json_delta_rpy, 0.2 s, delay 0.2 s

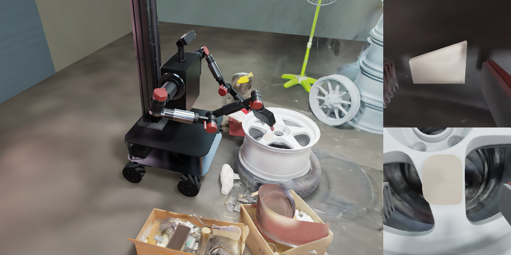R 623 -53 472, 32 36 -88, 76 -65 1, 70. L 540 338 26, 13 -11 -99, 63 77 0, 54. Base. Camera 629 -1595 1467, -25 79 -56, 95 31 0

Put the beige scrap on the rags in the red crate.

{"right": {"position": {"x": 0.0, "y": 0.0, "z": -1.7}}, "left": {"position": {"x": 2.0, "y": -1.0, "z": -3.3}, "rotation": {"roll": -0.1, "pitch": -0.1, "yaw": 0.0}, "grip": 0.76}}
